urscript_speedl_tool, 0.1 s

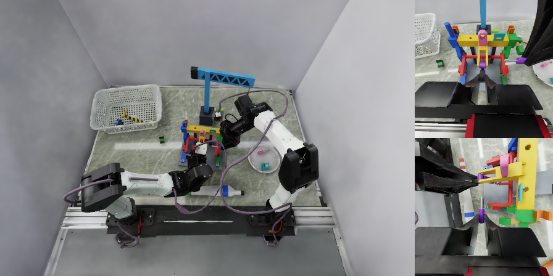R 84 781 418, -72 67 -15, 14 36 92, 14. L -15 814 394, 12 24 96, 99 0 -13, 14. Camera 952, 2 86 50, 100 -2 0

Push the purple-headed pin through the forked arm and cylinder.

speedl(in_tool([0.000, 0.000, 0.000, 0.00, 0.00, 0.00]), a=5) # right
rq_move(255) # right
speedl(in_tool([0.008, -0.011, 0.006, -0.03, 0.04, 0.06]), a=5) # left
rq_move(255) # left
